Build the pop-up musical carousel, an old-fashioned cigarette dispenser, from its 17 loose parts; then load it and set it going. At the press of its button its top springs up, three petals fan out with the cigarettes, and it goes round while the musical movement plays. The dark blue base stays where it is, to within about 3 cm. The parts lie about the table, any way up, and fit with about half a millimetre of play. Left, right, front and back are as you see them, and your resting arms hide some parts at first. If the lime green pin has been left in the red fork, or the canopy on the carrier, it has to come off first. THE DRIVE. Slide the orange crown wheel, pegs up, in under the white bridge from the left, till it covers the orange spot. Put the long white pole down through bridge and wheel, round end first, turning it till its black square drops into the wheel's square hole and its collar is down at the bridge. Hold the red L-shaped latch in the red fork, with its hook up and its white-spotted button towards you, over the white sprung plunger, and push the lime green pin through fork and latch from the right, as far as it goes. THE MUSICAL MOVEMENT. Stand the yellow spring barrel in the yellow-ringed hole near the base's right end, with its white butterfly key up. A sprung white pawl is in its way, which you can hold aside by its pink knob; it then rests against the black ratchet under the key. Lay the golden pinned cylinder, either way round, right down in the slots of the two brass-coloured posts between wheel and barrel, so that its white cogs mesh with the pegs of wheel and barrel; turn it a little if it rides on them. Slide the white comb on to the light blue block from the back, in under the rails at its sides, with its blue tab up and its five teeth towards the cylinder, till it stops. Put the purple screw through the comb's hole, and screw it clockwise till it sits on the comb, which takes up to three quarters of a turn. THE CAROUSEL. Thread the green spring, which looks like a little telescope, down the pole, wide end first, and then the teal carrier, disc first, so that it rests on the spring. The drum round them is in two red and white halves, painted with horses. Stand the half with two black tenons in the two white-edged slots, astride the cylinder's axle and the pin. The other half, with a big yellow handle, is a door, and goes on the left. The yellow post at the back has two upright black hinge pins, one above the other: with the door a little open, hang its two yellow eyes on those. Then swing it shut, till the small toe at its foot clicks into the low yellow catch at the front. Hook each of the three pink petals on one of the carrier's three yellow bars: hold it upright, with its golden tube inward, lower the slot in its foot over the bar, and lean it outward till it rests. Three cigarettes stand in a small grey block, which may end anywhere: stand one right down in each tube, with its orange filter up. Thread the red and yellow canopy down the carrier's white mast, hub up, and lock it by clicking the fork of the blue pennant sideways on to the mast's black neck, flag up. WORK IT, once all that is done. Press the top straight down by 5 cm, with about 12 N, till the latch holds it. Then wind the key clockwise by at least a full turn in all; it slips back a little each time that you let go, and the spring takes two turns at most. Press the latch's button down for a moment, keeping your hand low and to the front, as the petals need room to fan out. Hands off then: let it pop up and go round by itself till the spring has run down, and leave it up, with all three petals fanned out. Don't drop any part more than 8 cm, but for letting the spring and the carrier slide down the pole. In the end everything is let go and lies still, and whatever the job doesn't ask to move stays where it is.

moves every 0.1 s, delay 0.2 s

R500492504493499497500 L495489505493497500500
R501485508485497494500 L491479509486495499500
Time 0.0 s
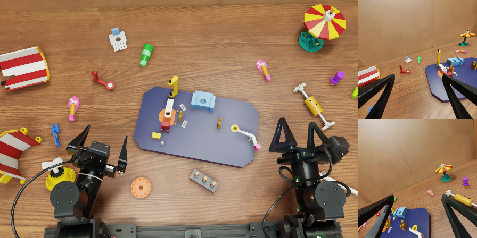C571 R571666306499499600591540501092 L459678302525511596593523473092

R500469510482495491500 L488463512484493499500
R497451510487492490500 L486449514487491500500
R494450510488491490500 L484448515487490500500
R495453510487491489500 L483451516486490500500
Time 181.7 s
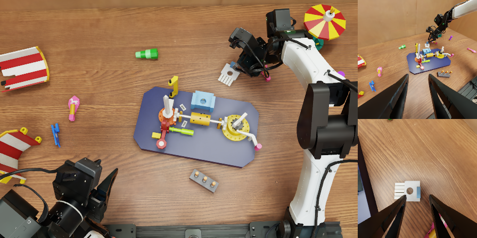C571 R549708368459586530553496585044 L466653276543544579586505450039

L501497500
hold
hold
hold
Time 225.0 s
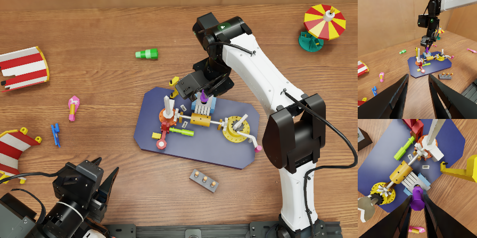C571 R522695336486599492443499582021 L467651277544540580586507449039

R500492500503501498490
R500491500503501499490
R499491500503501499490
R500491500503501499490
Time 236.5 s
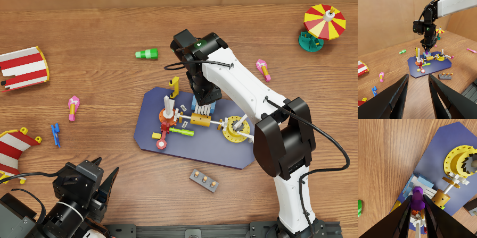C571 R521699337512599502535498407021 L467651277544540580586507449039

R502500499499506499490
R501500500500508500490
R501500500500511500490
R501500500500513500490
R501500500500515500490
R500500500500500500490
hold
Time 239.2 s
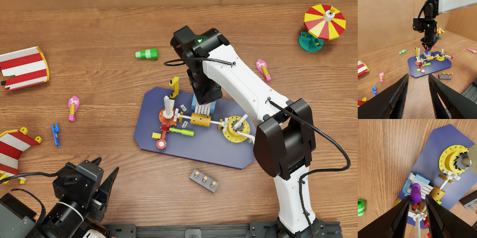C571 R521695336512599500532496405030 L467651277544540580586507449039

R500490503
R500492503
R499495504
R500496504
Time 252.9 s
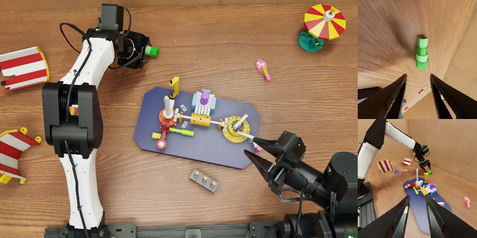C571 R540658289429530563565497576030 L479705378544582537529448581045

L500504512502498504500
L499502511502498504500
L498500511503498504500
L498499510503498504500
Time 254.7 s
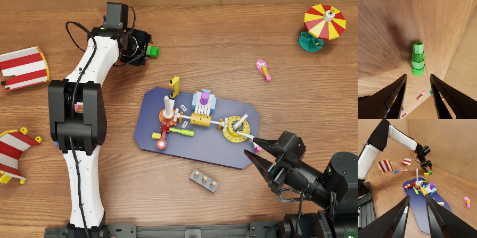C571 R540658289429530563565497576030 L480707381540583539529448580045

L506511502
L505508503
L505505505500501499500
L504505504
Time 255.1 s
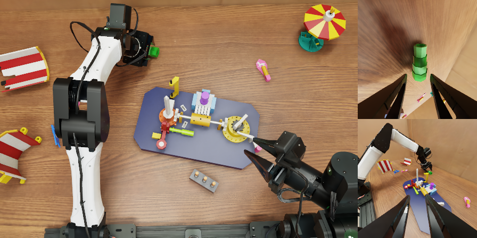C571 R540658289429530563565497576030 L481711382540584537530450581045

L504506503
L505507502
L505506502
L503503501
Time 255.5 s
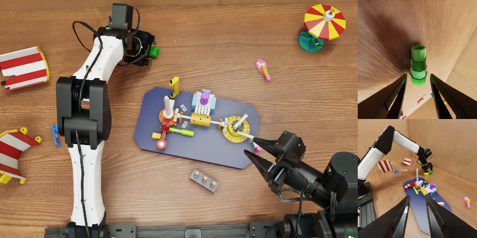C571 R540658289429530563565497576030 L482713384540584537530450581045

L502500502
L501500502
L501500501
hold
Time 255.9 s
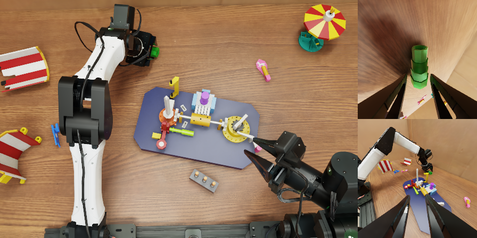C571 R540658289429530563565497576030 L483714384540584537530450581045

hold
L501501500500500500460
L501501500500500500460
L501501500500500500468
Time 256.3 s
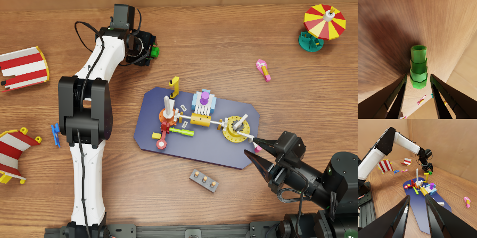C571 R540658289429530563565497576030 L483714384540584537530450581032

L501501500500500500468
L501501499500500500468
hold
hold
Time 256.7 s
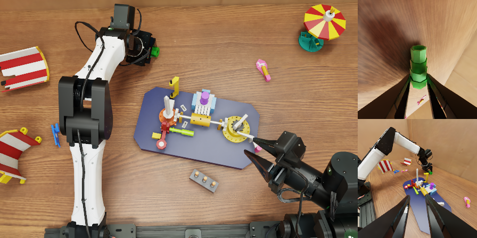C571 R540658289429530563565497576030 L483714384540583537530449581032

L500501498
L499501499
L499501499
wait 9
L500492499
L500483498
L500469497502501501490
L501455498505502501490
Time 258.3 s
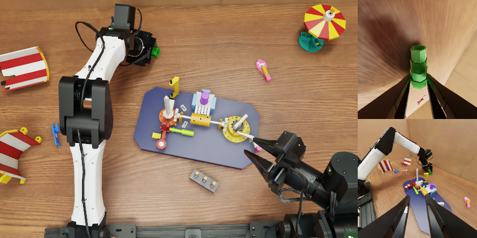C571 R540658289429530563565497576030 L483714384540584537530450581032

L503449494512507503490
L505444492521511505490
L506445487525515508490
L506450483525516509490
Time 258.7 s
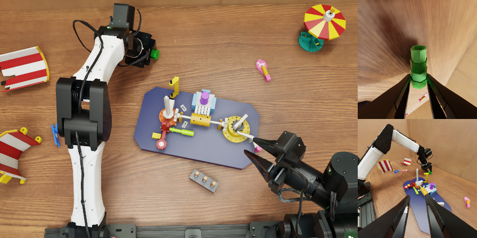C571 R540658289429530563565497576030 L483709380541583538534448578032

L505458481524516510490
L503463480523516511490
L503463480523516511490
L504462481525516511490
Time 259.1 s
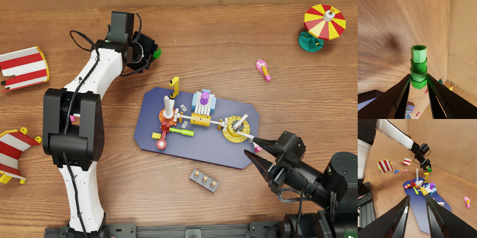C571 R540658289429530563565497576030 L485700373542576549549435559032

L505461481525516510490
L505462480525516511490
L505463480524516511490
L505464480524517511490
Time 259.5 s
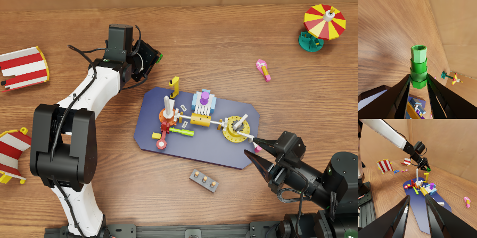C571 R540658289429530563565497576030 L487694366544568558562430535032

L506464480525517511490
L506465479525517510490
L508465478525517510490
L509466477524518510490
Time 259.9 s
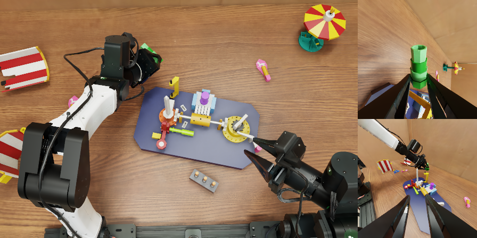C571 R540658289429530563565497576030 L487689359547559565572431511032

L510466476524518510490
L510466476525519509490
L509466476525519509490
L508467476525518510490
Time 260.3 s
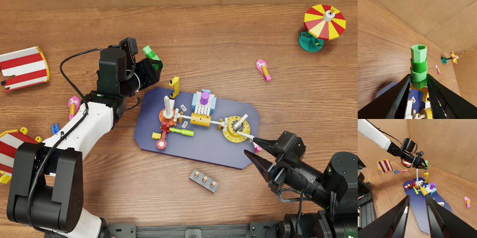C571 R540658289429530563565497576030 L488684352552549569577438485032

L507467475525518510490
L507468475525518510490
L508468475526518509490
L508469475526518509490
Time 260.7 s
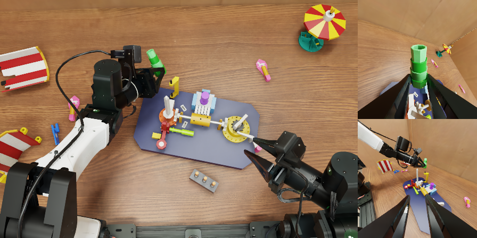C571 R540658289429530563565497576030 L490678344560540569578451461032

L508470474525518509490
L507470473525518510490
L506470474526518510490
L505470474527517509490
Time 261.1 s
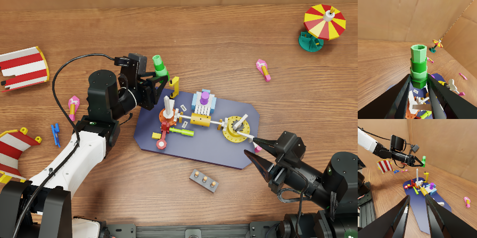C571 R540658289429530563565497576030 L492673337569531566573467439032

L504472475526516509490
L503476477523515508490
L502478480520513507490
L501486485516510505490
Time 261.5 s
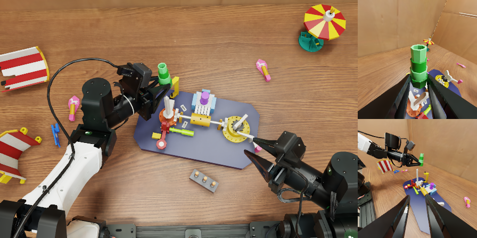C571 R540658289429530563565497576030 L494668330576524560564487424032

L501491488513508503490
L500496490511506502490
L499498492509505502490
L499500493507504502490
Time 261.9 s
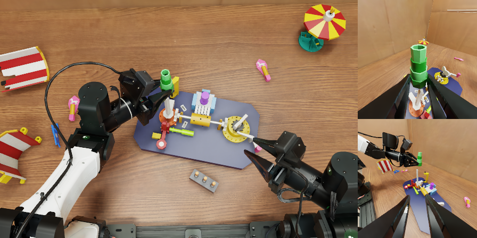C571 R540658289429530563565497576030 L495668327580520556558499418032

L498501494507504502490
L498500495506503501490
L498499497504502501490
L498497498503501501490
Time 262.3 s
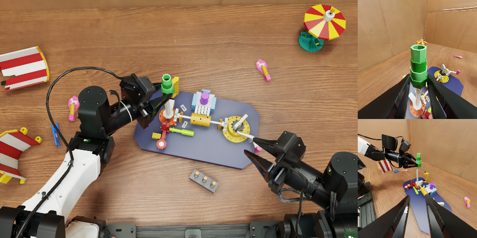C571 R540658289429530563565497576030 L495669326582518555555503417032

L498496499503501500490
L498496499503501500490
L498496498
L498496498
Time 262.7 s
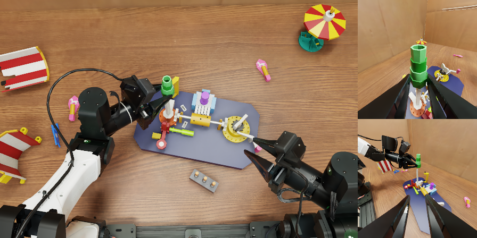C571 R540658289429530563565497576030 L495669326582518555555504416032

L499496499
L499496499
L499496499
L499497499
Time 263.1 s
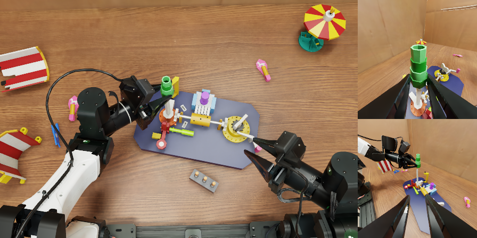C571 R540658289429530563565497576030 L494669325582518554554505416032

L500497499
L500498500
hold
hold
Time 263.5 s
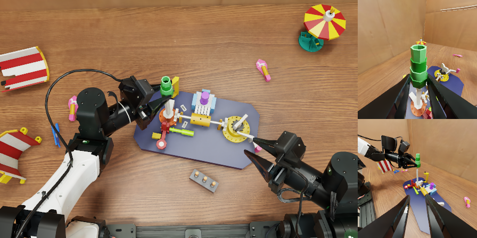C571 R540658289429530563565497576030 L494669325582517554554506416032

hold
L499502499
L499505498500500499490
L498507497
L499509497
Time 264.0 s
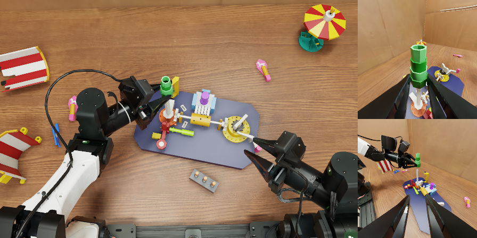C571 R540658289429530563565497576030 L494669325582516555554507416032

L499511499
L500509500
L500509501497500499490
L500509501496500499490
